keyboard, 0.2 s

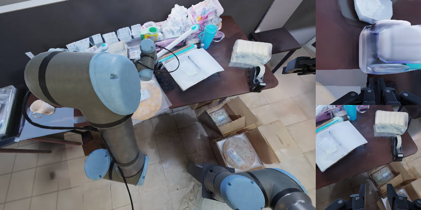R 382 314 231, 9 86 50, 99 -1 -16, 38. L -74 713 571, 4 96 27, 87 -16 47, 9. Camera 749, -7 92 39, 100 8 0

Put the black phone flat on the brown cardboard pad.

L> f1 w1 x1
